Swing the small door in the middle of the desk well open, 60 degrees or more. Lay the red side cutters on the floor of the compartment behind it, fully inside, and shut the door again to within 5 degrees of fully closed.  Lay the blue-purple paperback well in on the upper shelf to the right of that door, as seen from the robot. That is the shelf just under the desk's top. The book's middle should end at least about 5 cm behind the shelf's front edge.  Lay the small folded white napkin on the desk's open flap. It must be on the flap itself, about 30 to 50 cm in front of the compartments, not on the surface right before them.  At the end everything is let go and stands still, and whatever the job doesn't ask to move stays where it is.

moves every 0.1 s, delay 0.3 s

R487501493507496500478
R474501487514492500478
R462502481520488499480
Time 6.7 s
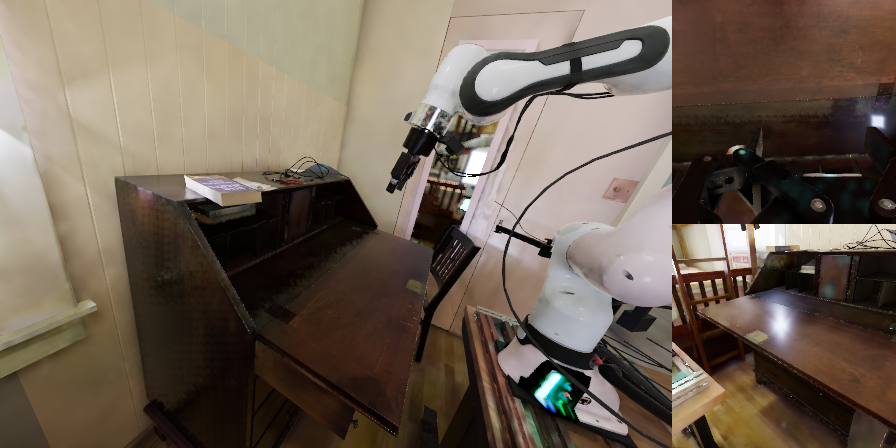C519 R543525404479597510452499412089e662449339

R457504477523488499490
R456505477524488500500
R456504479524488500500
R457504481524488500500
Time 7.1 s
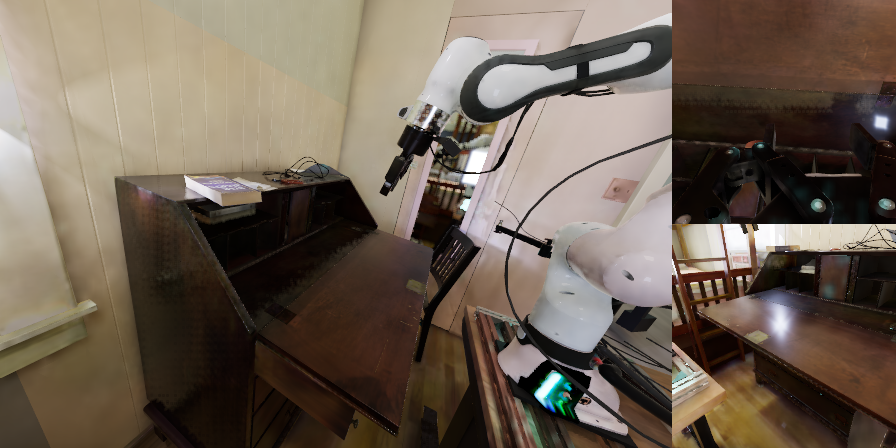C519 R535525399478595523462513408066e660449338

R457503484524488500500
R456502485524488500500
R454501484523488501500
R452499484523488501500
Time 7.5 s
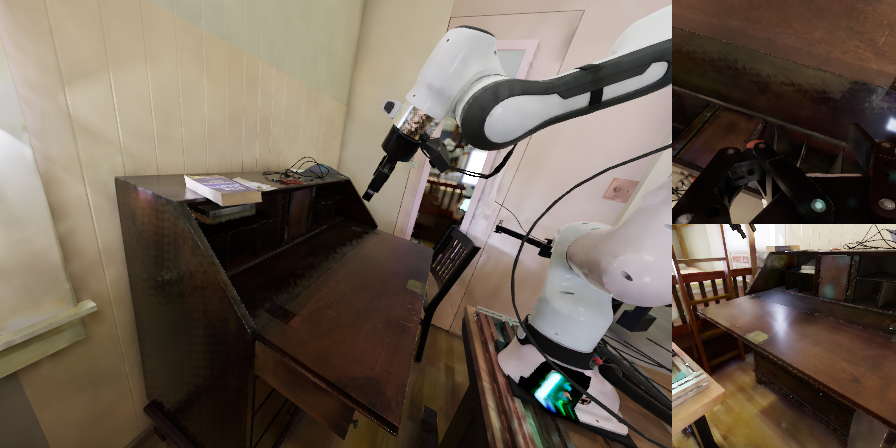C519 R522526391473587542475536410066e654448336

R450498483523487501500
R449498482523487501500
R447498481522487501500
R447498481522487501500
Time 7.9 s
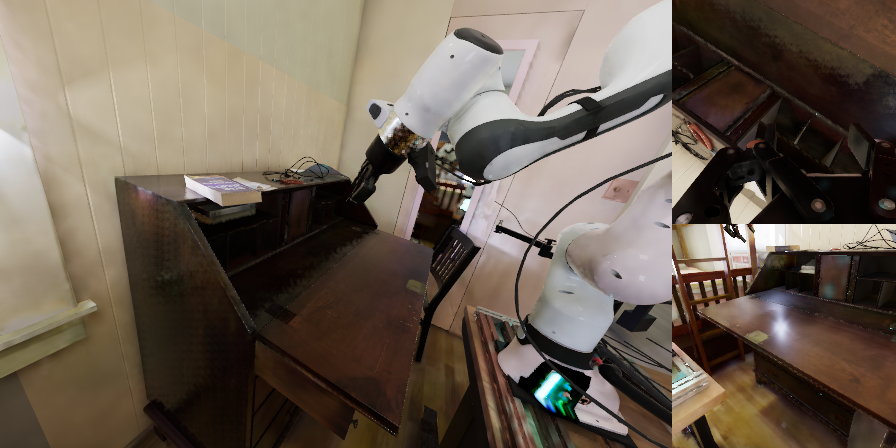C519 R510527384467574558488558420066e646447334

R447498481522488501500
R447497482522489501500
R447497481521489501500
R446497480521488501500
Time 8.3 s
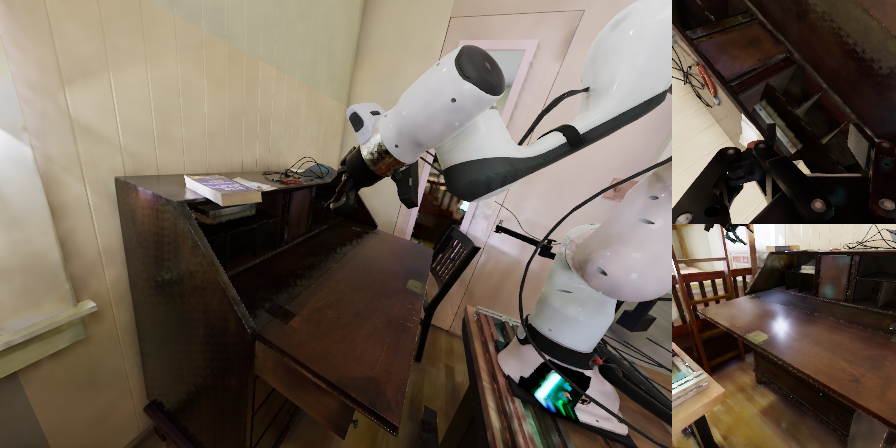C519 R497528377457558569500576435066e636447335

R445498480521488501500
R448499481519489501500
R453500482516490501500
R459501484513492502500
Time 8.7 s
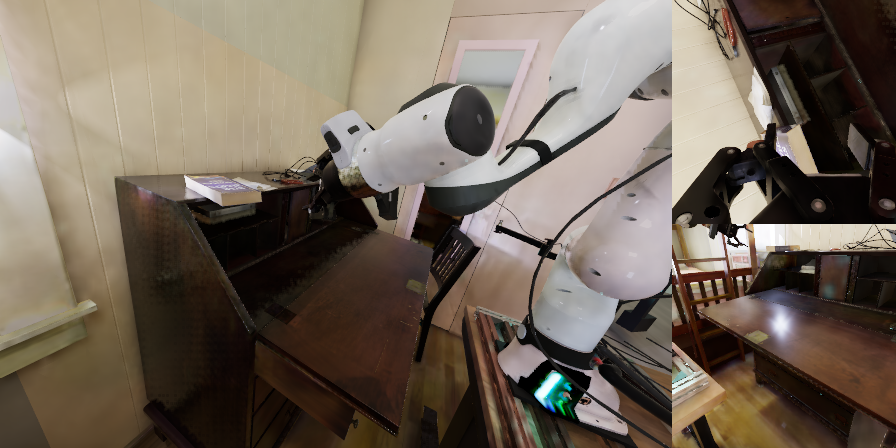C519 R485527371447540575508590457066e624448342

R470500489509495502500
R475499490507496502500
R479497491507496502500
R481495492507496502500
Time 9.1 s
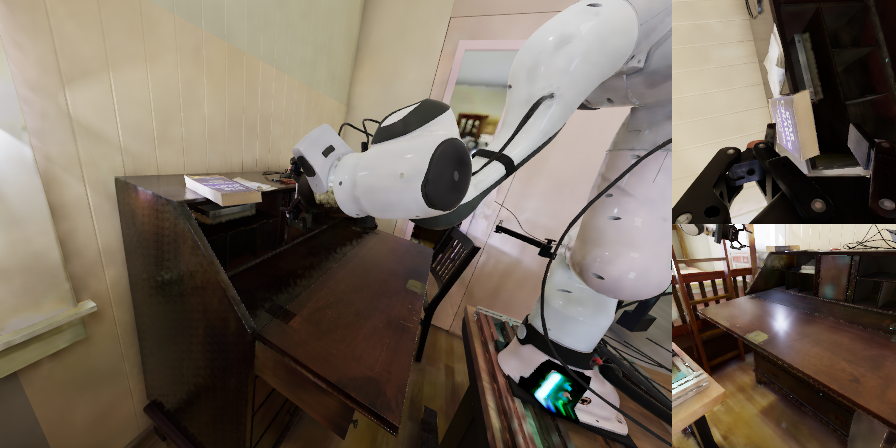C519 R474528366439528574512596473066e613450350

R483495493506497501500
R484496494506498501500
R485496494506498501500
R485496495506498500500
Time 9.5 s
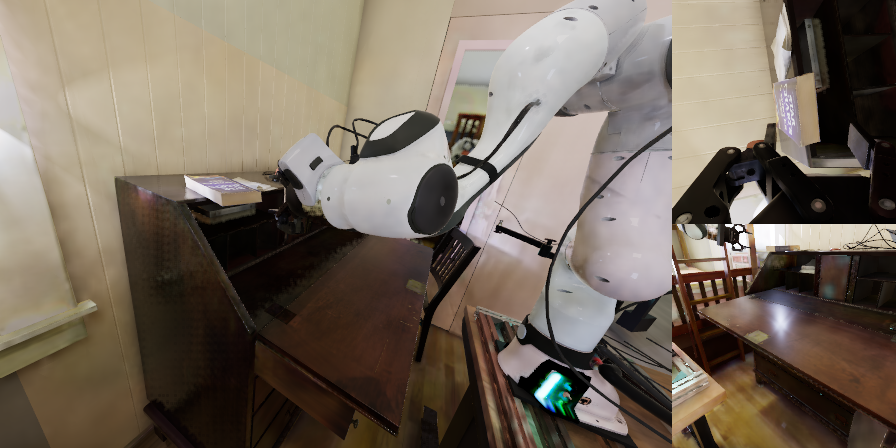C519 R469529364436523573512597480066e608452353

R485496495506497500500
R488496498505498500500
R490496500504499500500
R493495501
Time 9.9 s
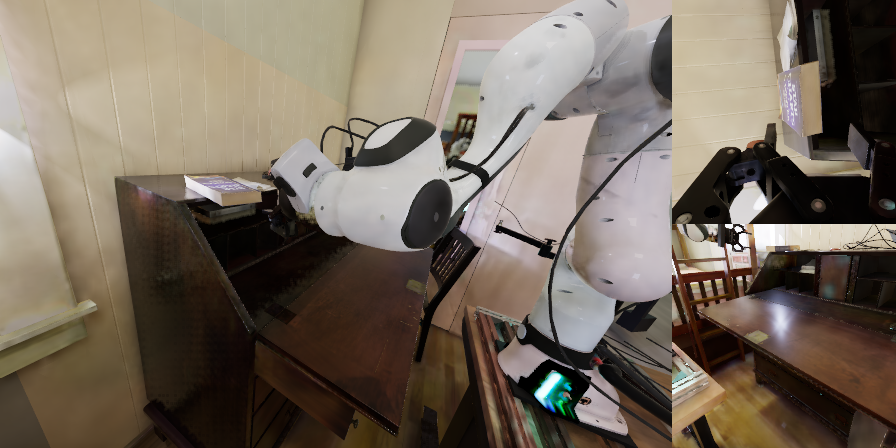C519 R467529362434520573512598484066e605454354

R494495501
R495494501
R495494501
R496496501
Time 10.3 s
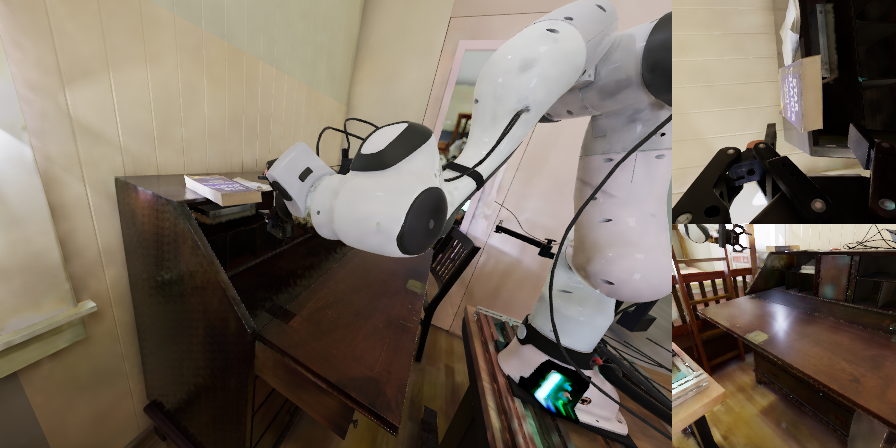C519 R465529361433519572512598485066e604454355

R497498500
hold
hold
hold
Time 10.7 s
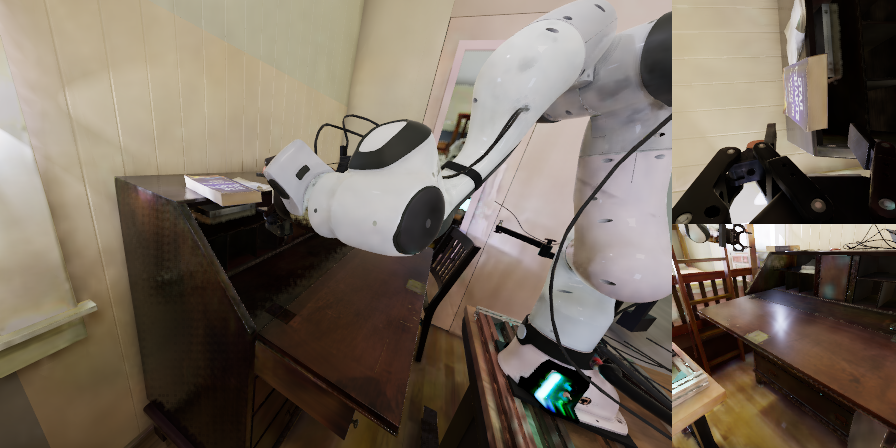C519 R464528362433517573512599487066e603455355

hold
hold
R494506512503503502500
R488513523506506504500
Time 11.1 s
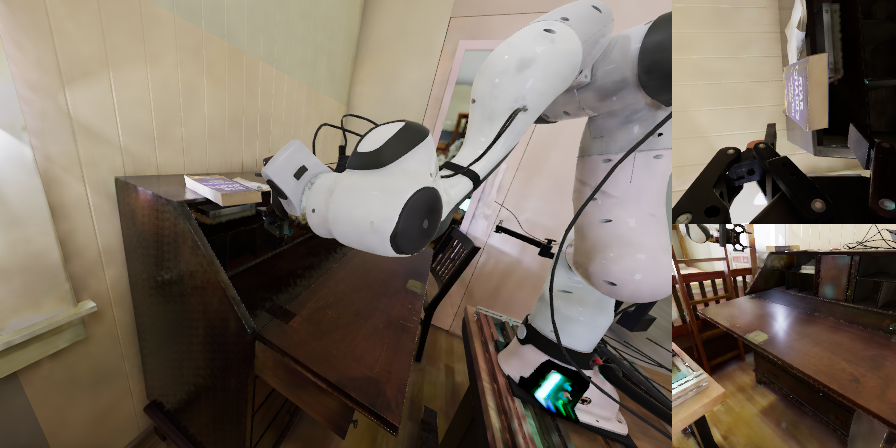C519 R464528361433517573512599488066e602456356

R484519527506507505500
R479527531505507506500
R476528533504507508500
R479523528503506507500
R478518528502505506500
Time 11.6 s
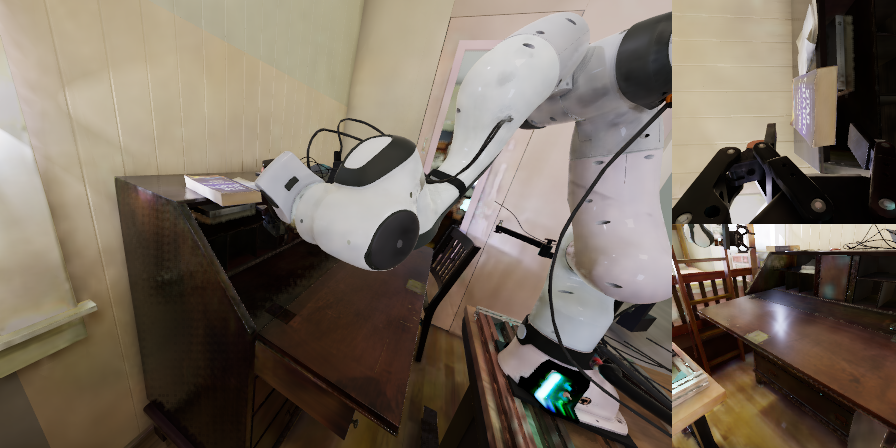C519 R461530369437508578508600496066e596460358

R479512526501504506500
R483506520499503505500
R485503518498502505500
R486501515498501504500
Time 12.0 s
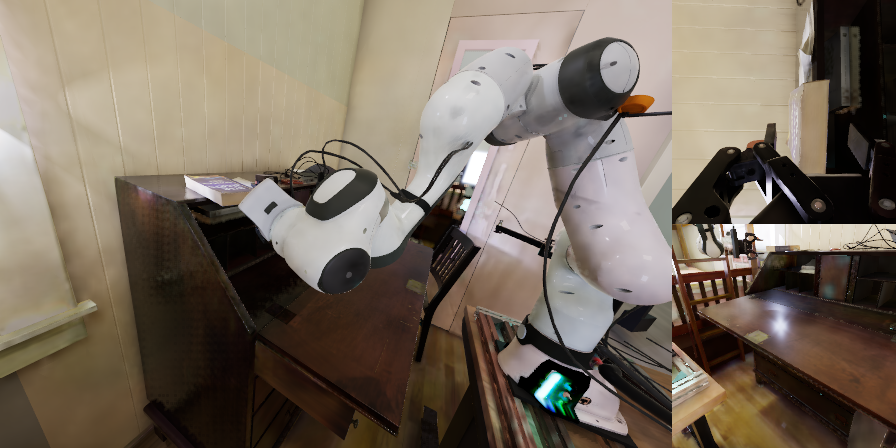C519 R455537378442501581504600502066e587467362

R487500514498500503500
R490501510498500503500
R491502508498499502500
R492503507498499502500
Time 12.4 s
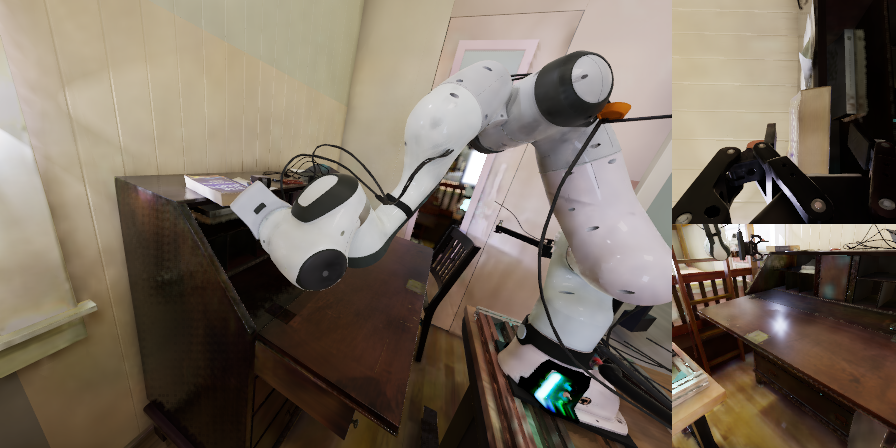C519 R451537384443499582502600502066e583471364

R491502507497498501500
R491502507497498501500
R491502507497498501500
R491502508497498501500
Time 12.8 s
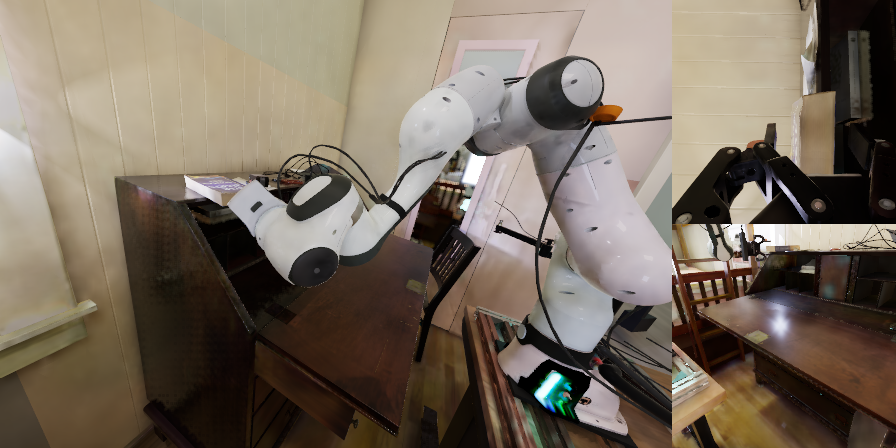C519 R450537387444498583501600503066e582472365

R492503506497498501500
R494503503497498501500
R495502501497498501500
R496502500497498501500
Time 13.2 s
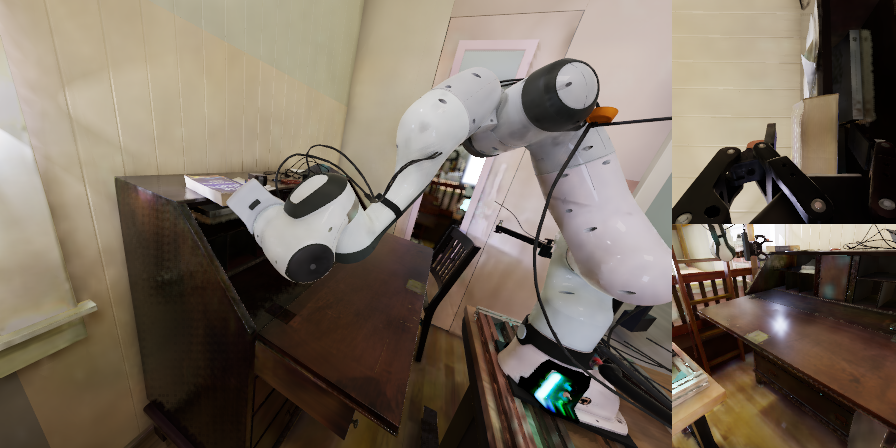C519 R448537389444498583501600502066e582473365

R497501500498498501500
R497502500498498501500
R498501500
R499501501
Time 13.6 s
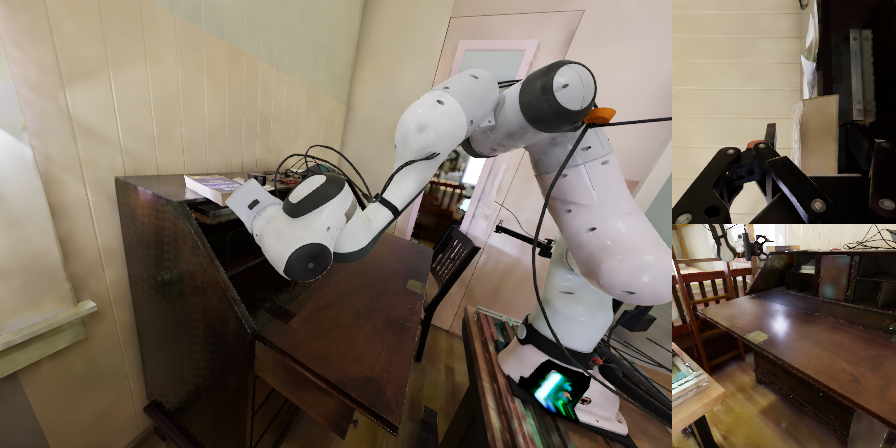C519 R448538389444499583501600502066e581473366

hold
hold
hold
hold
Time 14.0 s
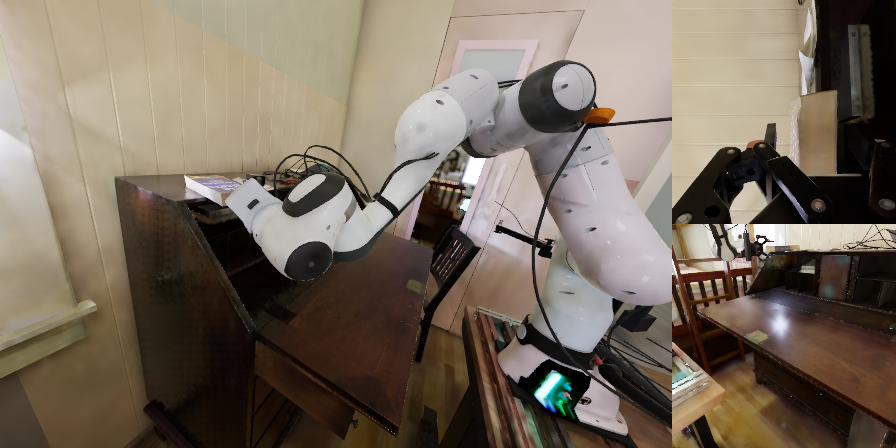C519 R447538389443499582500600501066e581473366

hold
hold
hold
R501499500500500499460
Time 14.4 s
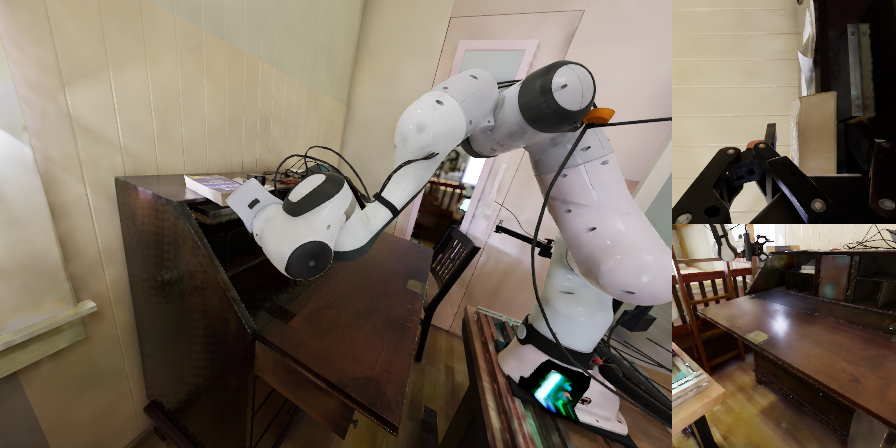C519 R447538389443500582500600500066e581473366

R501499500500500499460
R501499500500500499460
R501499500500500500460
R501499499500500500460
R501499499500500500464
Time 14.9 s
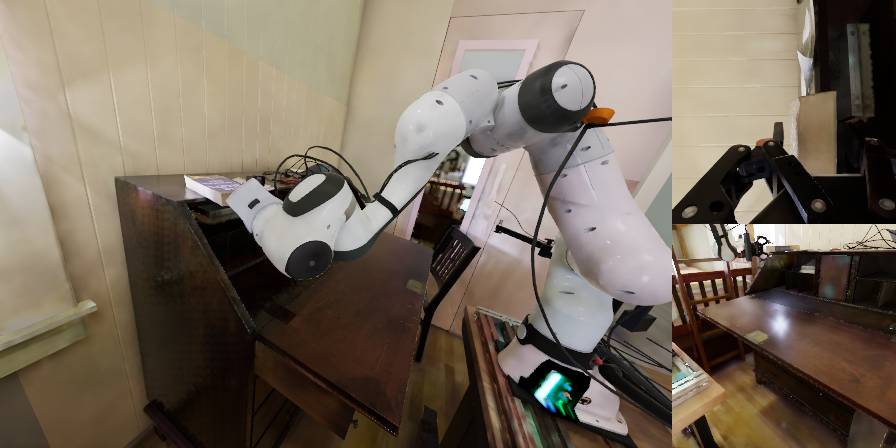C519 R447538389443500582500600500045e581473366

R501499499500500500468
R501499499500500500468
R501499499500500500468
hold
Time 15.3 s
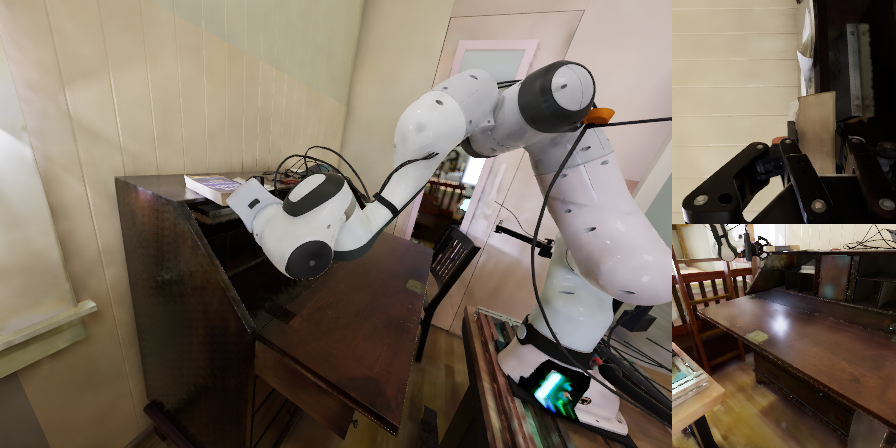C519 R447538389443500582500600500032e582473366

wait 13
R505486499
R508472497
R522472502500503500490
R535476507500505499490
R544484511501506498490
R549491514501506499490
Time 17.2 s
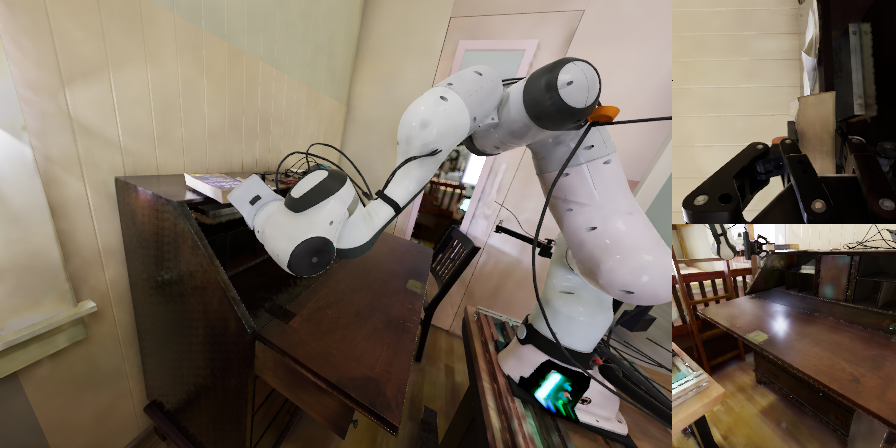C519 R448534388443500582499600499032e584470365

R551495516502506500490
R553496517501507501490
R541495512501505502490
R540493513502505502490
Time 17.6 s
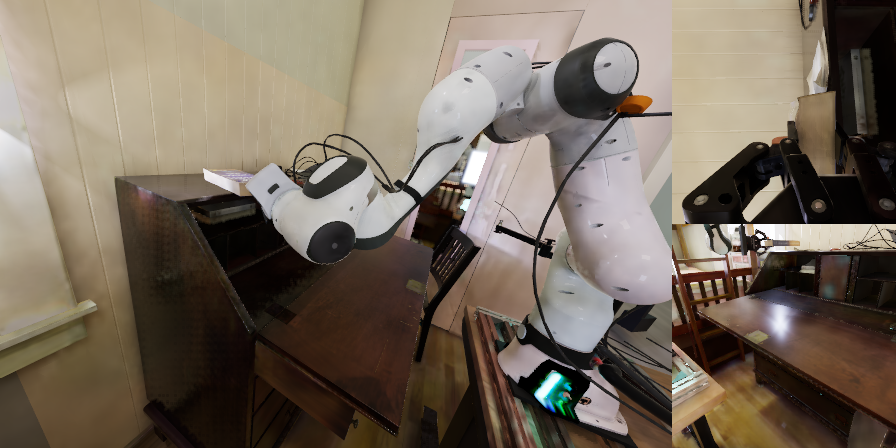C519 R460532392448502585502600499032e591463363

R541493515502506502490
R545494519501506503490
R535493515501505503490
R535495518501505503490
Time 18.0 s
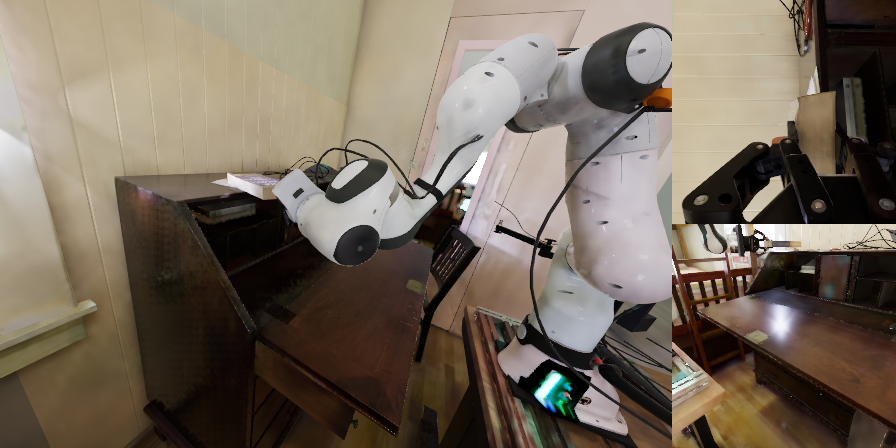C519 R472533396452502587503600499032e598458361

R534497522501504502490
R537499526501504502490
R528499521501503502490
R526500524500503502490
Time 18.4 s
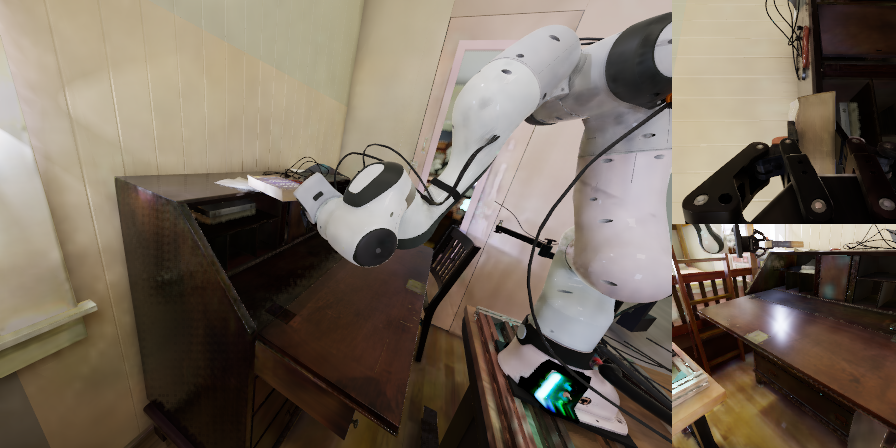C519 R483533402456501590502600500032e603455359

R524501526500502503490
R525503531500501503490
R518501525
R514501527
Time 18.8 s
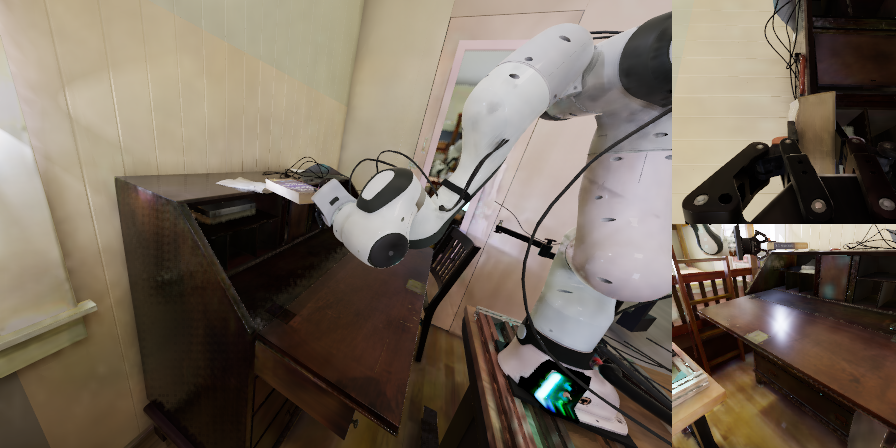C519 R494536411460501592502600500032e608453358

R511502529501498503490
R512504534501498502490
R507502527501498502490
R507502528501497502490
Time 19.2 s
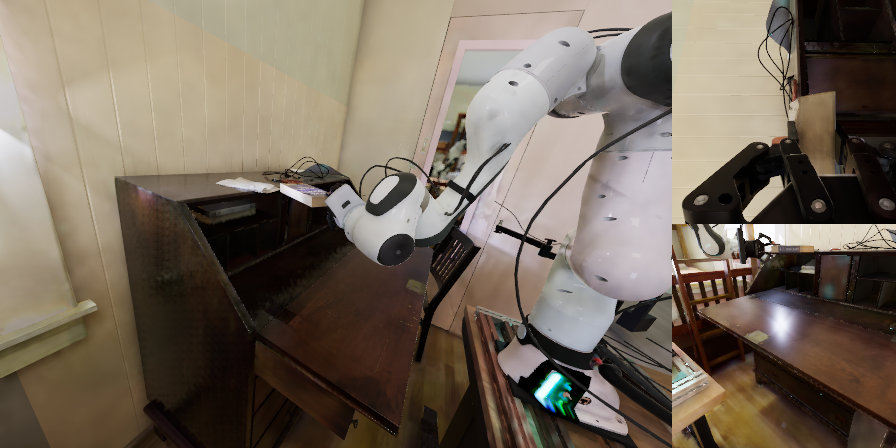C519 R500539419462502592502600499032e610452358

R507503529501497503490
R509505534502497503490
R506502527502497503490
R506504529501497502490
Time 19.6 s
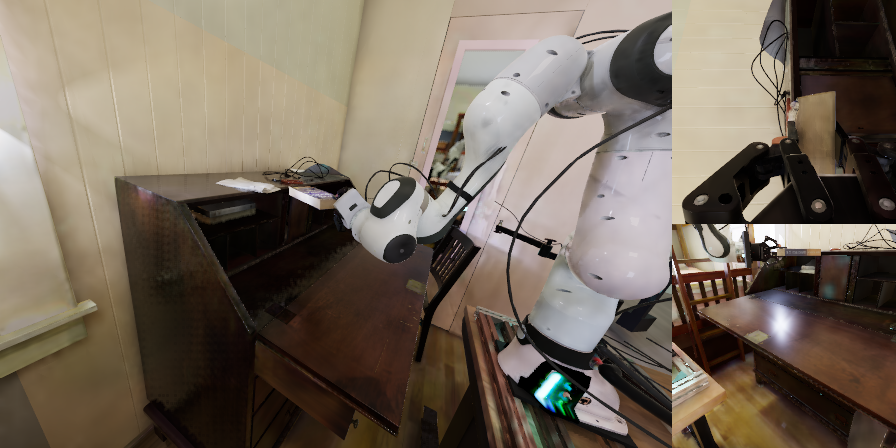C519 R506543429462502593503600499032e611452360

R505506531501497502490
R506508536501497502490
R503506529501498503490
R503508531501498503490
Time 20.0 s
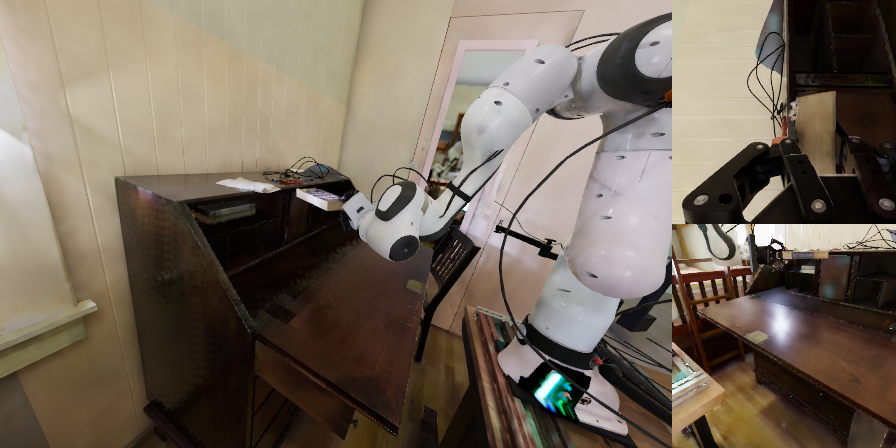C519 R511546438462502593502600499032e612452363

R502510532501497502490
R503512538501497502490
R500510531500497502490
R501510534500498502490
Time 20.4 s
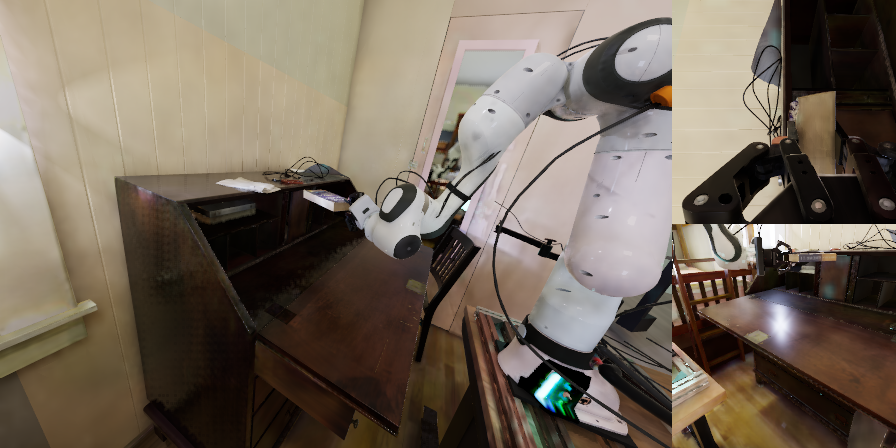C519 R516548448462501593502600500032e612452366

R500510536500498502490
R500511542501497502490
R496508535501497502490
R496509538501498502490
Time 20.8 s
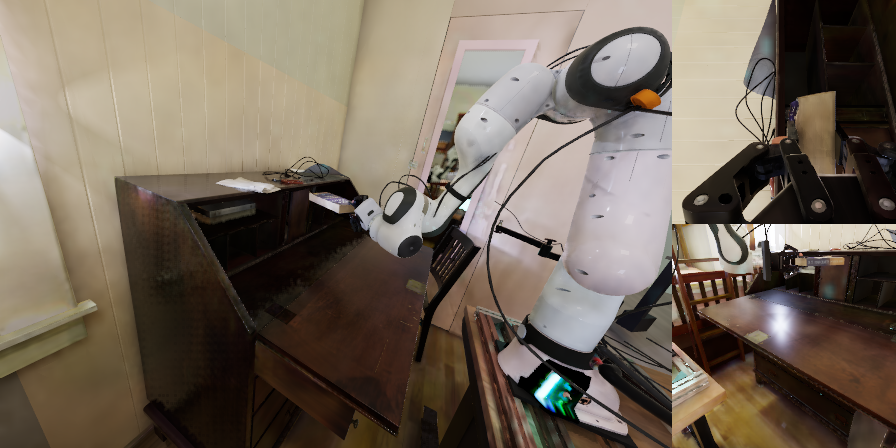C519 R522552457462501593502600499032e612454370

R495510541501498503490
R496510546501498503490
R494509539501498502490
R495510541500498502490
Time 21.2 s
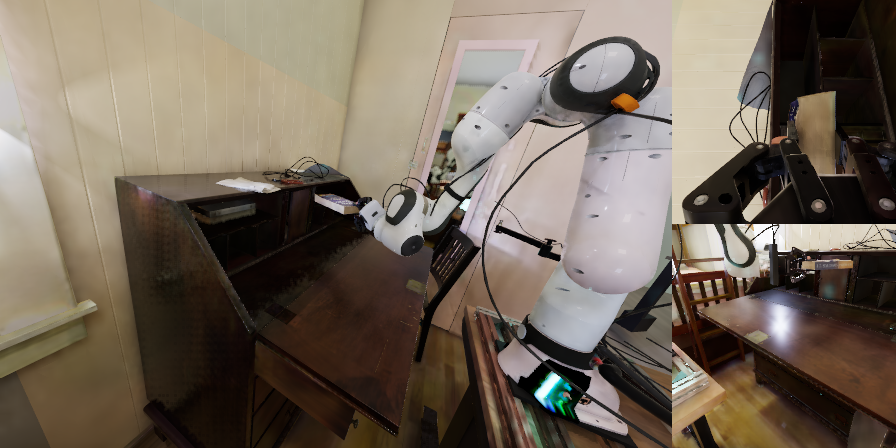C519 R526554467462501592502600500032e612455374

R495510543500497502490
R495509546501497502490
R494508541501497502490
R493508538501498502490
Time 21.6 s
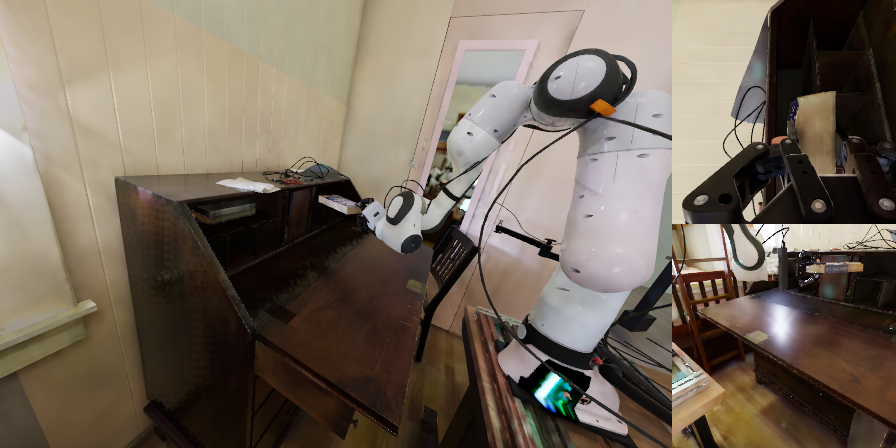C519 R530557477462501593502600499032e611457379

R491508533501497502490
R490507530501497502490
R490506528501497502490
R490505525501498502490e488513512
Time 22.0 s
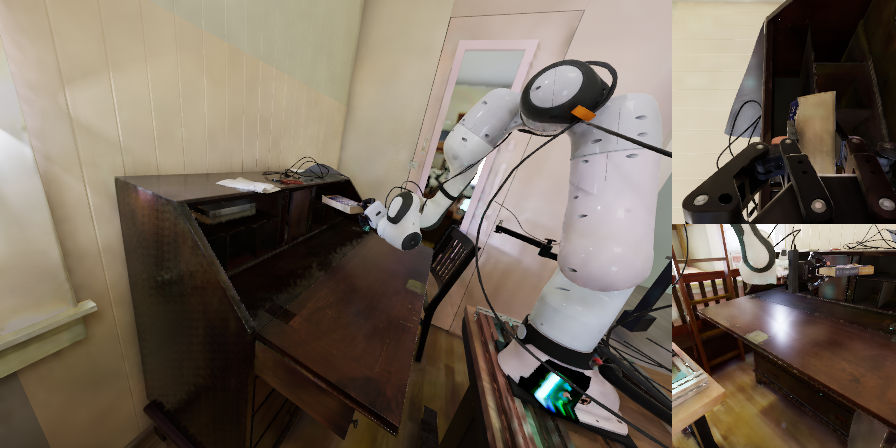C519 R533559486462501593502600499032e611459383

R489504522501498501490e487512510
R488504519501497501490
R485503517502496501490
R486503517502496501490
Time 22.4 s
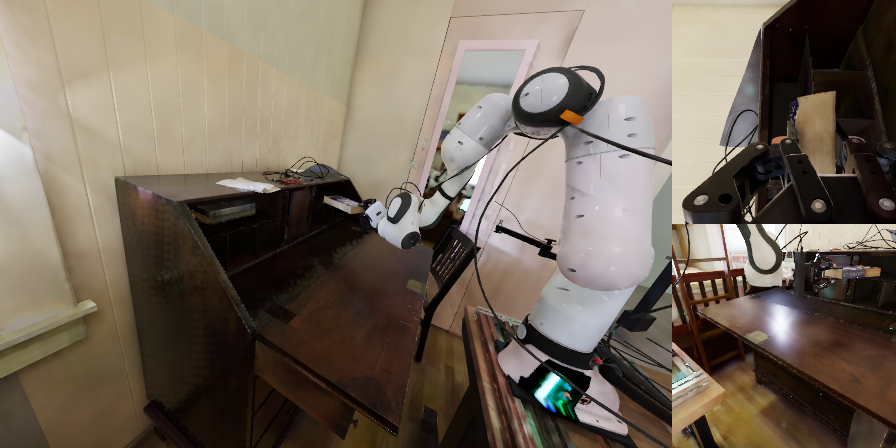C519 R535560492463502593501600499032e610461386

R487503517502497501490
R486503515501497501490
R485503512501497502490
R484502510502497502490e488509505
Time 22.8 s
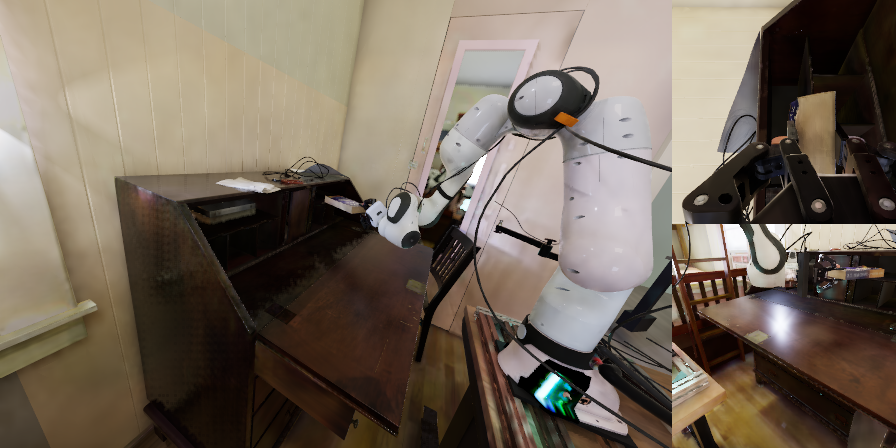C519 R536561495462502593501600499032e610462387

R484502509502497501490e488509505
R484501508502497501490
R484501508502497501490
R486501507501497501490
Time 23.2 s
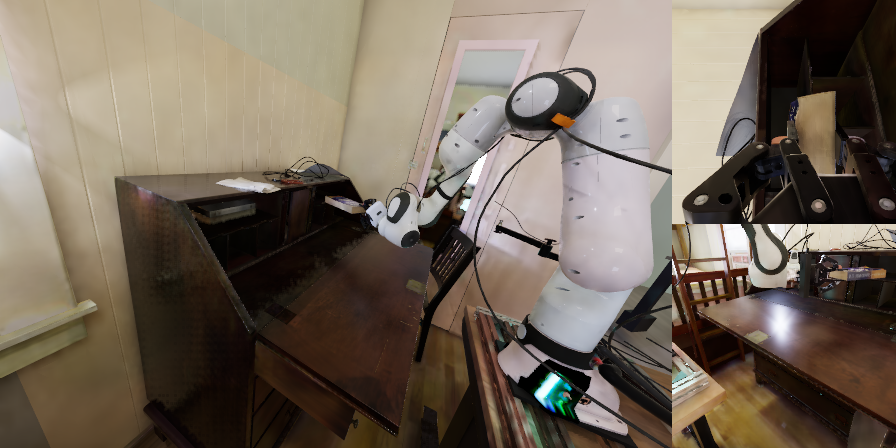C519 R536561496463502593501600499032e609462387

R491502506
R496502504
hold
hold
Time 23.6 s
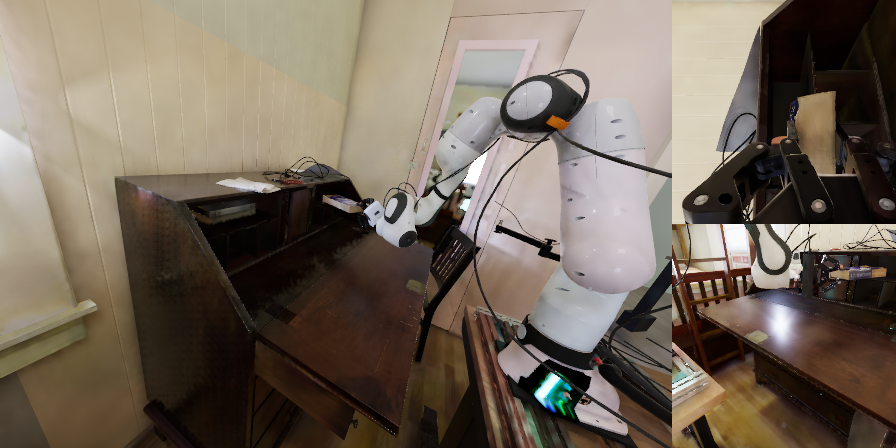C519 R532561497460500592500600500032e607464388

R501498498
R501498498
R501498498
R501498498
